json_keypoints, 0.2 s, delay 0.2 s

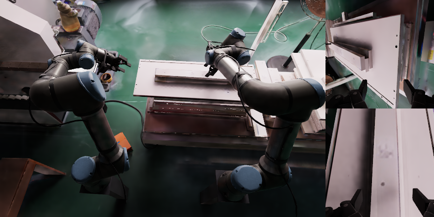R 674 -241 316, -1 40 -91, 100 1 -1, 88. L 654 275 339, 12 -73 -68, 1 68 -73, 69. Camera -172 -10 1219, 52 3 -86, 6 -100 -1
{"right": {"points": [675.6, -289.8, 425.5, 620.1, -242.1, 316.3, 727.6, -240.7, 315.1]}, "left": {"points": [639.6, 362.1, 420.2, 654.7, 305.3, 306.5, 653.5, 244.4, 371.7]}}

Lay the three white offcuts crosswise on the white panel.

{"right": {"points": [676.1, -304.9, 475.9, 621.0, -257.4, 366.3, 728.6, -256.0, 365.7]}, "left": {"points": [639.6, 361.8, 420.0, 654.7, 304.8, 306.4, 653.6, 244.3, 371.3]}}
